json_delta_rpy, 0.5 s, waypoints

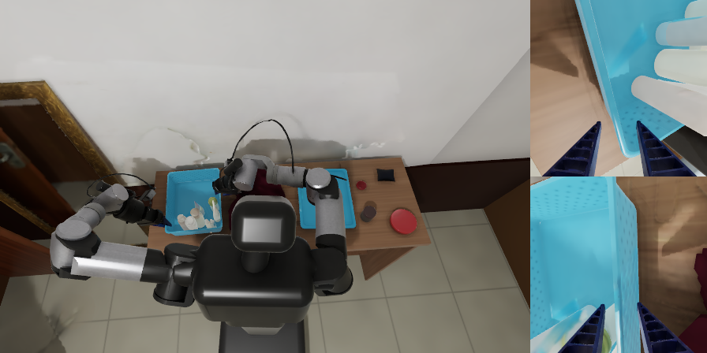R 391 170 72, 19 48 -86, 12 -88 -47, 34. L 244 379 73, 8 -47 -88, -8 -88 46, 38. Camera -195 -33 1263, 49 1 -87, 1 -100 0

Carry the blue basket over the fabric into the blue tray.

{"right": {"position": {"x": 1.6, "y": 4.8, "z": -9.3}, "rotation": {"roll": -0.1, "pitch": 0.1, "yaw": -0.1}}, "left": {"position": {"x": -0.3, "y": -6.1, "z": -10.1}, "rotation": {"roll": -0.1, "pitch": 0.1, "yaw": -0.1}, "grip": 0.36}}
